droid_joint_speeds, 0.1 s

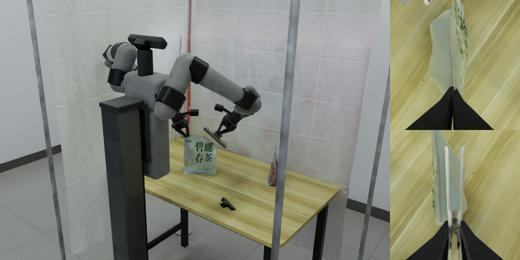R joints -51 32 -59 -75 14 -12 -77, 441 -23 209, -36 58 -73, 85 52 0, 11. L joints -72 57 -98 -117 66 27 5, 335 93 194, 27 -38 -88, -82 -57 -1, 0. Camera -1075 -1114 901, 73 60 -34, 63 -77 0

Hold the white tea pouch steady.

[0.01, -0.01, -0.02, -0.01, -0.02, 0.02, 0.04, 1.00, 0.00, 0.00, 0.00, 0.00, 0.00, 0.00, 0.00, 1.00]
